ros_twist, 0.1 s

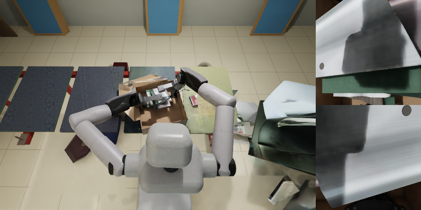R 546 -43 32, 5 21 -98, 97 22 10, 0. L 494 159 19, 42 -13 -90, -90 -19 -40, 0. Camera -112 46 1099, 48 1 -88, 1 -100 -1

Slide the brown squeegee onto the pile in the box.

right_twist: {linear: {x: -0.002, y: -0.004, z: -0.001}, angular: {x: 0.00, y: 0.06, z: 0.01}}
right_gripper: {position: 0.000}
left_twist: {linear: {x: -0.003, y: -0.005, z: -0.001}, angular: {x: -0.03, y: 0.01, z: 0.01}}
left_gripper: {position: 0.000}
